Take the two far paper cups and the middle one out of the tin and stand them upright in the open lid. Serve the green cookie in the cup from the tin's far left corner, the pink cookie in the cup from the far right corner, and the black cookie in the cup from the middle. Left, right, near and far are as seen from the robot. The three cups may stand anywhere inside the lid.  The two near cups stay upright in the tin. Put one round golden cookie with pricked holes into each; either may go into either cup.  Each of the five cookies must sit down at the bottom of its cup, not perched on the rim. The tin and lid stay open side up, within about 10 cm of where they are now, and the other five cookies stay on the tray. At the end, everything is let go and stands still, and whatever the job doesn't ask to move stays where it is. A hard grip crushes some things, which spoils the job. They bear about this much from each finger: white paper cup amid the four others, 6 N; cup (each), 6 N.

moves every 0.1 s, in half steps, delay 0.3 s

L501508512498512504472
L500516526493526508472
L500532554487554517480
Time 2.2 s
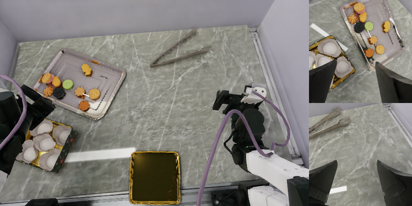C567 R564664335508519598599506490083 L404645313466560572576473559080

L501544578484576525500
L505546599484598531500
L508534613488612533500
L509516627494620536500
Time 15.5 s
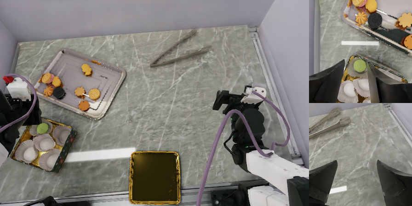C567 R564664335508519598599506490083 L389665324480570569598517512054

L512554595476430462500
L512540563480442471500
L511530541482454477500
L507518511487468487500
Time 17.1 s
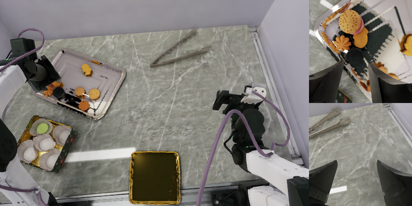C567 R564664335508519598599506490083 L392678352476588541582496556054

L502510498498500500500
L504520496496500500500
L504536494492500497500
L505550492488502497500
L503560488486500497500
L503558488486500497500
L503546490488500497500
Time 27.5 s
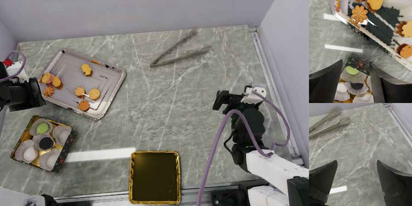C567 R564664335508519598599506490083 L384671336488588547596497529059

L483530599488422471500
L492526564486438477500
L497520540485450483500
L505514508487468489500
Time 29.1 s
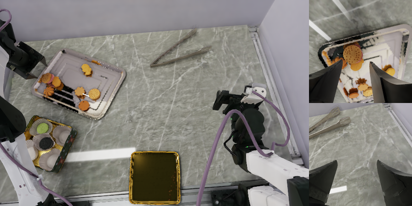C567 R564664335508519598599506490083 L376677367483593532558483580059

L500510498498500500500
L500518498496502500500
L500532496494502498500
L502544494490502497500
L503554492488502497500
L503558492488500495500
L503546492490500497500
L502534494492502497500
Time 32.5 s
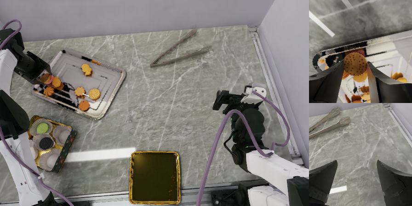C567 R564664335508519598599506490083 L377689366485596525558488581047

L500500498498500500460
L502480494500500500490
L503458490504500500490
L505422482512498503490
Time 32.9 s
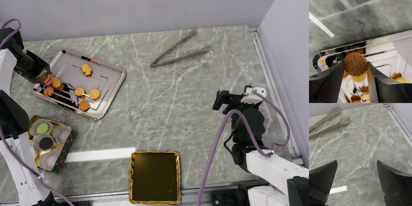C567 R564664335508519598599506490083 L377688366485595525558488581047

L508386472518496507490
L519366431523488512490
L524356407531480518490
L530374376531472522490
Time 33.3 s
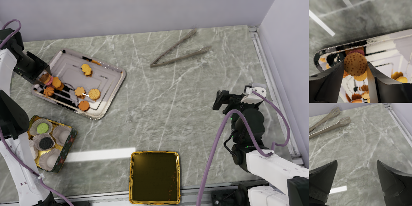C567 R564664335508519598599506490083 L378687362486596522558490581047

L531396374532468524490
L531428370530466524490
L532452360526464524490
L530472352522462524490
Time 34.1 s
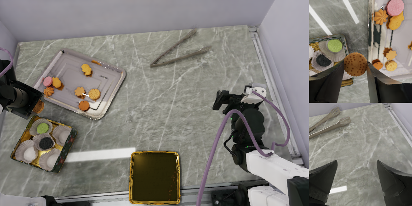C567 R564664335508519598599506490083 L393665313464588531541485590047

L517536371515462519490
L509536396509466515490
L502538412505472512490
L492528441501476510490
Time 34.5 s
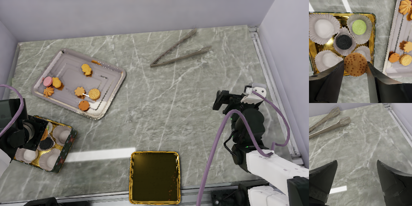C567 R564664335508519598599506490083 L399666294455583533531480593047

L488520463499482510490
L488516477499486508490
L487514481497490508490
L487516483498492506490
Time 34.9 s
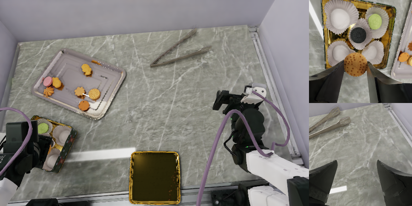C567 R564664335508519598599506490083 L401669286450581532524478594047

L489516483498494506490
L491514485498494506490
L493506491
L496500498
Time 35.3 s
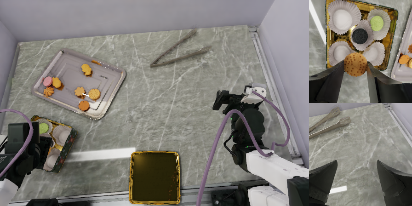C567 R564664335508519598599506490083 L400671284448580529522479595047

hold
hold
hold
hold
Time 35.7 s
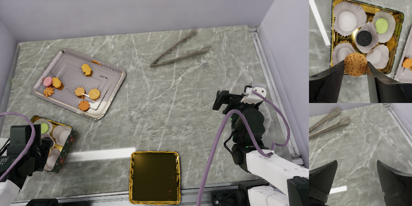C567 R564664335508519598599506490083 L399671283446579529520479596047

L504514498490504499490
L506530494480504499490
L507546488470504498490
L505554482464504498490
L505546484470504498490
L503534486478502499490
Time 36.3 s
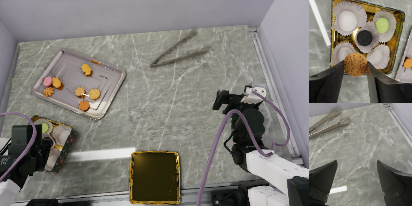C567 R564664335508519598599506490083 L400674283446581524521485597047

L505522492484502497490
L503520492486502497490
L503520492486502497490
L503520492486502497490
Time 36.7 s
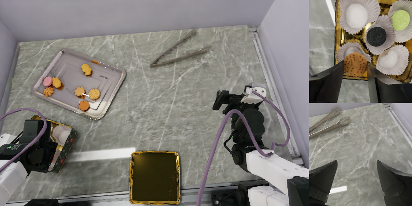C567 R564664335508519598599506490083 L400681280446584511521501598047

L502520494484502497490
L502522496482502497490
L502520502482500497490
L499516508482500497490
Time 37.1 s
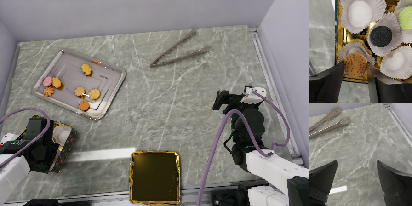C567 R564664335508519598599506490083 L400684279446584506521507597047

L501506512490500497490
L501496518
L501490518
L501490518
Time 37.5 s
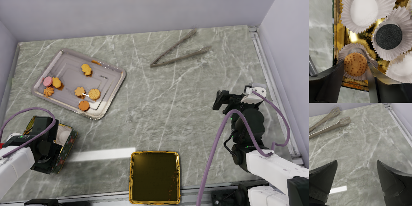C567 R564664335508519598599506490083 L400688278446584498521516596047

L501490518
L501490518
L501492516
L501496508
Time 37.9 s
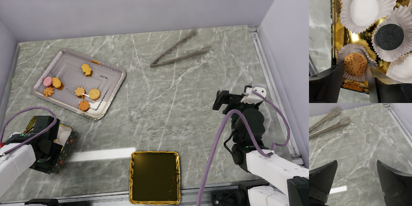C567 R564664335508519598599506490083 L400687278446584498521516596047

hold
hold
hold
hold
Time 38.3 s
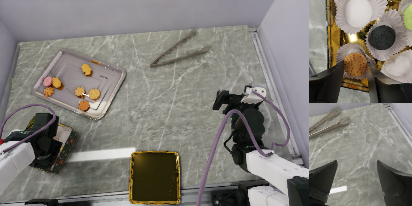C567 R564664335508519598599506490083 L400686280446584500522514596047

L502500498498500498514
L502500498498500498505
L500488494510500499505
L501476490522500499500
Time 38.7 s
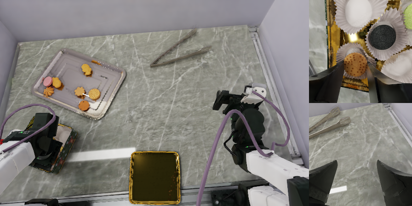C567 R564664335508519598599506490083 L400686280447585499522515596051

L501452490520500501500
L501438482508500501500
L493430512488504497505
L485418551478508495505
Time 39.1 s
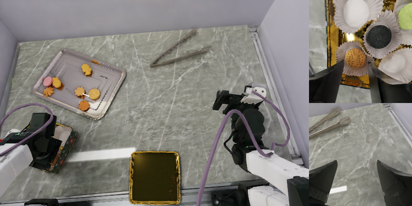C567 R564664335508519598599506490083 L400682282448585508522504597052

L473440606485516491505
L467474634493522487500
L466504642499528484500
L467510658507530480500
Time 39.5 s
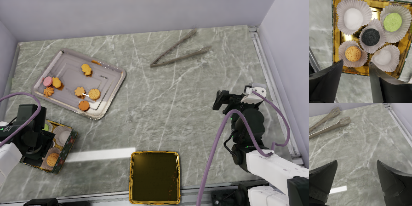C567 R564664335508519598599506490083 L398669290449586506523507597057

L466506676517532481500
L467504686521532481500
L467508686521532481500
L468512684519532481500
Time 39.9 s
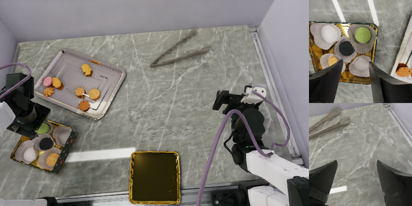C567 R564664335508519598599506490083 L390671315459591509535507593057

L468516680519532481500
L470518676519530481500
L476520655517528481500
L483520633513526483500
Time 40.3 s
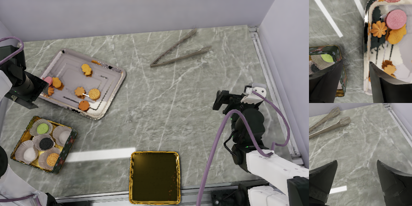C567 R564664335508519598599506490083 L384673340468593520546497589057

L492516594509522485500
L497512568505518486500
L504506532501512490500
L507500515500508494500
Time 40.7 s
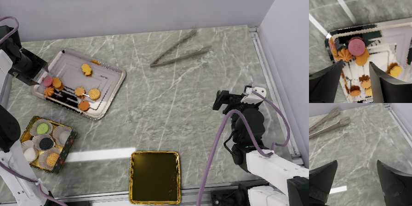C567 R564664335508519598599506490083 L379678365478592531556485582057

L510500499498506496500
L508498501
L506496504
L504494506
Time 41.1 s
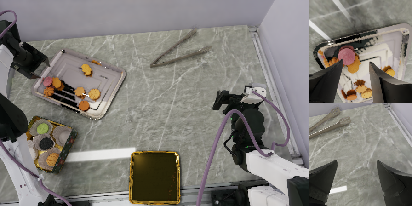C567 R564664335508519598599506490083 L379679368482593531558484580057

L503496508
L501496508
L501496508
L500496506
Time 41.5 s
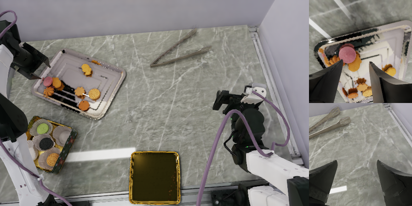C567 R564664335508519598599506490083 L379678367483594531559484579057

L500500504
hold
hold
hold
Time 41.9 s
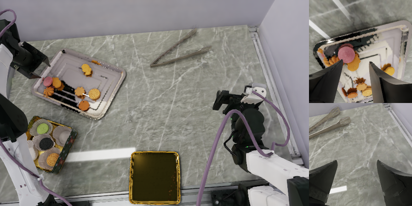C567 R564664335508519598599506490083 L379678368483593532559483579057

hold
hold
hold
hold
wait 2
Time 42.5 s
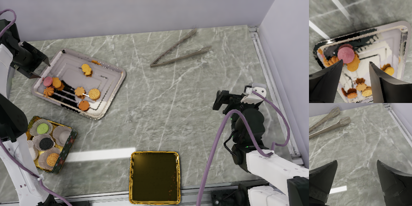C567 R564664335508519598599506490083 L379677368483593533559483579057

L497512488496498498500
L492522475492496497500
L492536469488496495500
L490546465484494495500
L490542471486496495500
L496544476486496495500
L499546478486498495500
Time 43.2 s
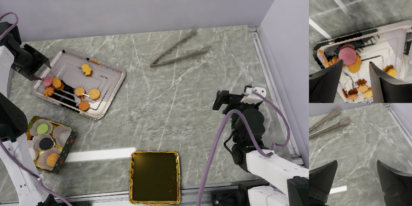C567 R564664335508519598599506490083 L378681366484594529558485580057

L501542478488498495500
L501532480490498497500
L501524482492498497500
L499522484492498497500
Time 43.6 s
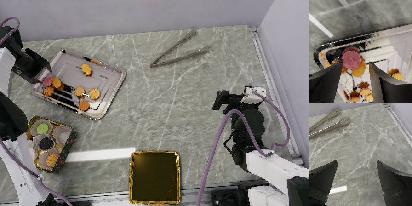C567 R564664335508519598599506490083 L378687365485595526557487581057

L499522486492498497500
L499522484492498497500
L499516486494498498500
L499508488
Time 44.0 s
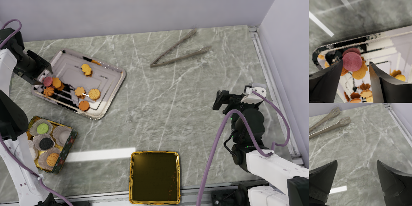C567 R564664335508519598599506490083 L378688365485596525557488581057

L499506488
L499506488
L499506488
L499502490
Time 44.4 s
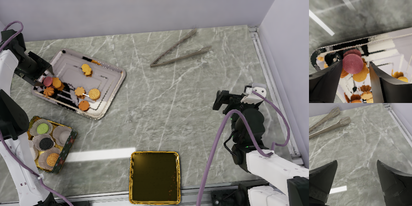C567 R564664335508519598599506490083 L378690364485596524557489581057

L498498494
L500496496
L500494498
L500494498
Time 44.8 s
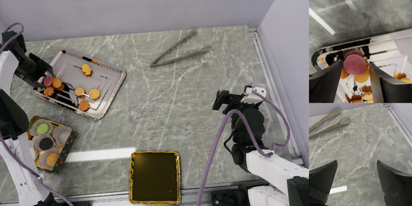C567 R564664335508519598599506490083 L378691363486596522557490582057

L500494498
L500494498
L500494498
L500494498
L500494498
L500494498
L500496498500500500460
L500496498500500500460
L502494500500500500460
L502494502500500500460
L502494502500500500460
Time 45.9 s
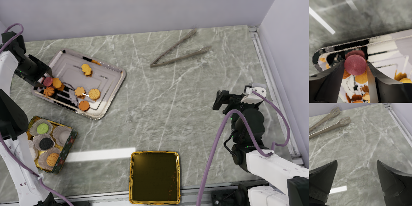C567 R564664335508519598599506490083 L378691363486597522557490582043

L502494502500500500460
L502474500504500502490
L502456498506500502490
L504422494514502505490
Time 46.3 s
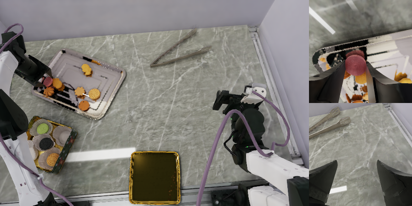C567 R564664335508519598599506490083 L378691363486597522557490582043

L504394496522504507490
L515378483531520512490
L522372477539536517490
L542402449543564521490
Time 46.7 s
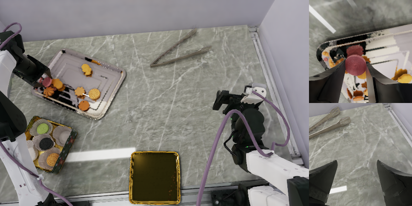C567 R564664335508519598599506490083 L379685359486597521557490582043

L552428437547586523490
L563462426546604527490
L567480428546614529490
L569486430546620529490
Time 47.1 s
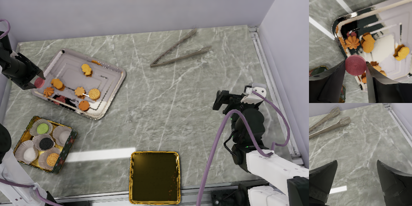C567 R564664335508519598599506490083 L386668343488591539576483563043

L573488429546622529490
L575488427546624529490
L575492423546624529490
L569504432542616527490
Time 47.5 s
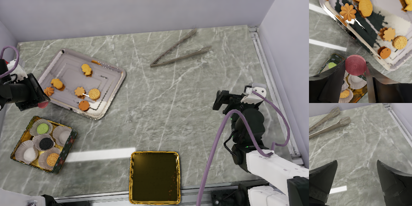C567 R564664335508519598599506490083 L397668323505584553598485515043

L564514442538608525490
L549522463531588520490
L538526476525572514490
L524518494517548509490
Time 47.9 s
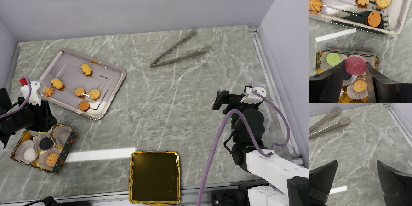C567 R564664335508519598599506490083 L407668309523578559595497468043

L516510505514532503490
L511504511510520501490
L509502513508512499490
L507502511506510496490
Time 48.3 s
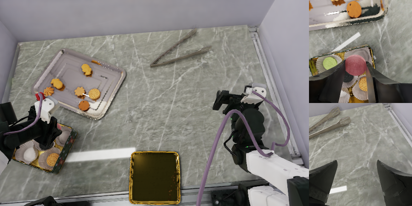C567 R564664335508519598599506490083 L410671304533575557583506444043

L507504511506508496490
L505504510504506496490
L503504508
L502504506
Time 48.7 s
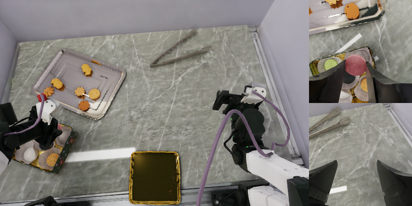C567 R564664335508519598599506490083 L411670305535574557581507441043

L500506504
hold
hold
hold
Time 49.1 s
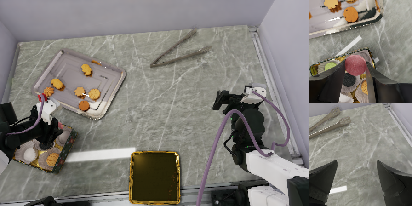C567 R564664335508519598599506490083 L411671306537573558580507440043

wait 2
L498516494494498498490
L495532492486496497490
L497548486480496495490
L499556484476498492490
L501548484480498495490
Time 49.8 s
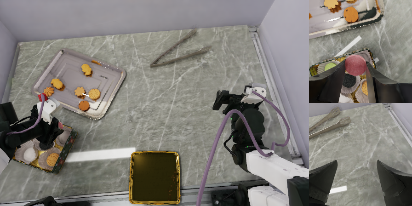C567 R564664335508519598599506490083 L411673305537574555580504440043

L501538486484498495490
L501526490488498497490
L501522490490498497490
L501522490488500497490
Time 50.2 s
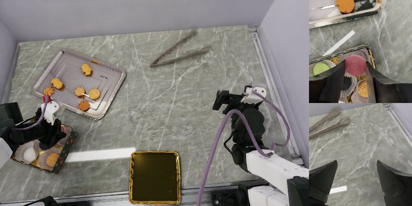C567 R564664335508519598599506490083 L411680304540578548581496441043

L501522490488500497490
L499522492488498497490
L496520494490498497490
L494518498490496497490
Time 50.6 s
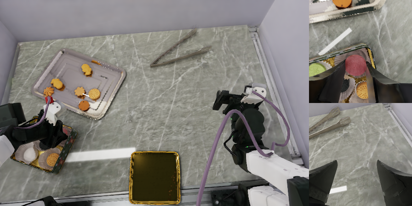C567 R564664335508519598599506490083 L411684303541580544581491441043

L492516499490496497490
L494510504494498498490
L494500506
L495492508
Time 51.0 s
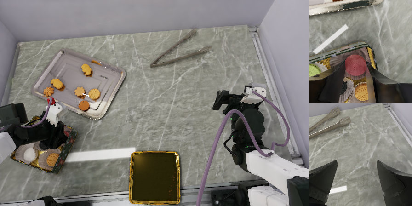C567 R564664335508519598599506490083 L411688301542581540581486443043

L497492508
L497492508
L497492508
L497492508
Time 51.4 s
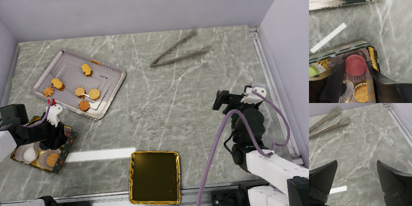C567 R564664335508519598599506490083 L411689301542582540581485444043

L498492506
L500494502
hold
L502500496
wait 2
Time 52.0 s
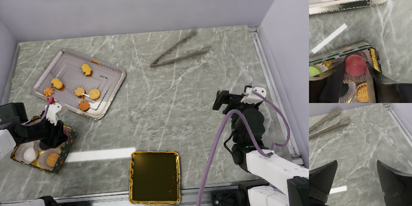C567 R564664335508519598599506490083 L410688302542581540581486444043

hold
hold
L500498502500500500514
L500498502500500500506
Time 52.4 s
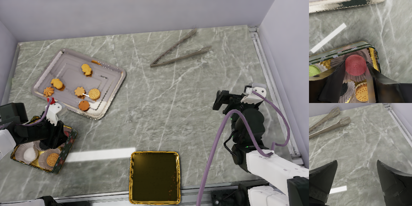C567 R564664335508519598599506490083 L411688302542582539581485444043

L500486498506500502506
L502474494512500505500
L503452492523500510500
L503434488531500512500
L507412486543500519500
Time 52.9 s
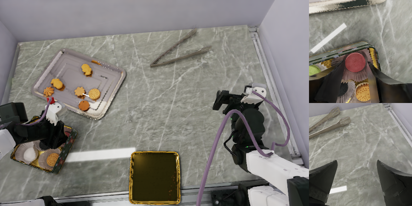C567 R564664335508519598599506490083 L410685303541581542581488443049

L509398491551502521500
L515436541524512526511
L520482594494520528510
L533534639464526532508
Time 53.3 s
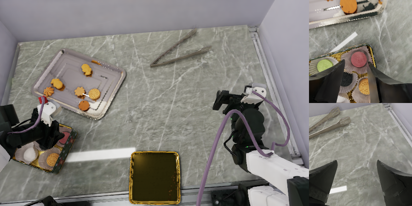C567 R564664335508519598599506490083 L410671303535572560582508443049

L532558656453524537500
L545554641459524543500
L557530630467526548500
L561526606469526546500
